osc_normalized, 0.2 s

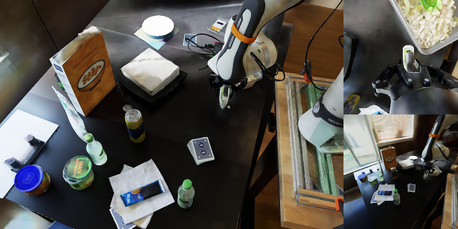R 320 -142 47, -1 2 -100, -100 5 1, 47. Camera 416 534 856, 10 -55 -83, -99 -17 0

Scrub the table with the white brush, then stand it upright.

[0.002, 0.001, 0.001, -0.005, -0.009, -0.002, 0.86]
